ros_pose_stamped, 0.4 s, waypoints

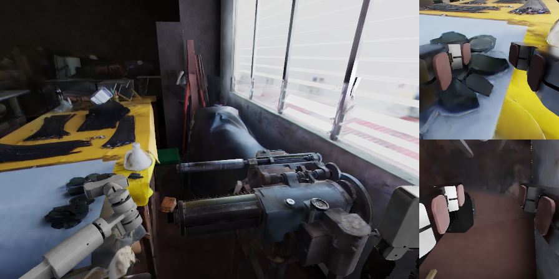R 363 -446 77, 0 0 -100, -5 -100 0, 101. L 909 568 26, 72 60 -34, 62 -78 -7, 75. Base. Head 0 23. Camera 49 0 599, 92 0 -38, 0 -100 -1
right_pose: {position: {x: 0.3628, y: -0.4460, z: 0.0772}, orientation: {x: -1.000, y: 0.024, z: 0.000, w: 0.001}}
right_gripper: {position: 0.1010}
left_pose: {position: {x: 0.9089, y: 0.5676, z: 0.0262}, orientation: {x: -0.779, y: -0.249, z: -0.533, w: 0.217}}
left_gripper: {position: 0.0752}
base: {forward: 0.0000, left: 0.0000, turn_left: 0.000}
head: {pan: 0.000, tilt: 0.394}

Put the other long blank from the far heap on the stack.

right_pose: {position: {x: 0.3627, y: -0.4459, z: 0.0772}, orientation: {x: -1.000, y: 0.024, z: 0.000, w: 0.001}}
left_pose: {position: {x: 0.9082, y: 0.5669, z: 0.0274}, orientation: {x: -0.757, y: -0.239, z: -0.562, w: 0.232}}
left_gripper: {position: 0.0721}
